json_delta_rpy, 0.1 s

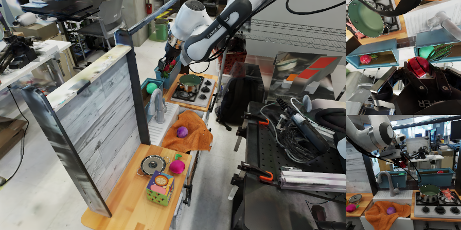R 776 -242 408, 43 -19 -88, 23 97 -10, 53. Camera 437 581 883, 25 -71 -66, -94 -34 1

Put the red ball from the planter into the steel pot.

{"arm": {"position": {"x": -3.8, "y": -9.5, "z": -2.5}, "rotation": {"roll": -1.2, "pitch": 1.3, "yaw": 0.9}, "grip": 0.14}}
